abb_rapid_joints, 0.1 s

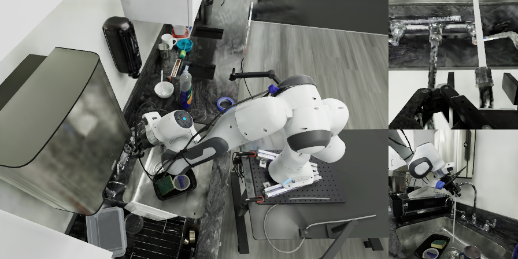R joints 47 23 -45 -122 42 177 -18, 714 -29 215, 65 -14 -75, 23 97 2, 63. Camera 469 470 1081, -1 -56 -83, -100 2 0
MoveAbsJ [46.7,23.4,-44.9,-121.6,41.7,177.0,-18.5], vmax, fine, tool0;
g_MoveTo 63.1;

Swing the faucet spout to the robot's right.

MoveAbsJ [44.1,26.9,-43.0,-118.0,42.0,175.3,-18.5], vmax, fine, tool0;
g_MoveTo 64.1;
